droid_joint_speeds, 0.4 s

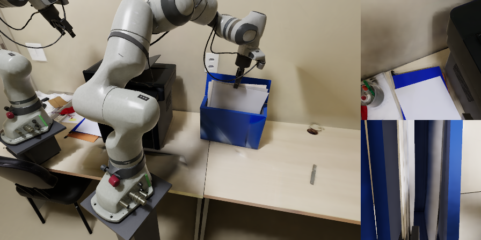R joints 12 38 -33 -86 27 112 46, 675 -479 375, -4 10 -99, -97 -26 1, 5. L joints 6 -63 4 -161 1 126 8, 350 392 589, 47 1 -88, -1 -100 -2, 88. Camera -299 -742 841, 69 43 -58, 53 -85 0

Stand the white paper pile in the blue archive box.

[-0.04, 0.18, 0.09, -0.08, 0.10, 0.24, -0.08, 1.00, 0.00, 0.00, 0.00, 0.00, 0.00, 0.00, 0.00, 0.01]
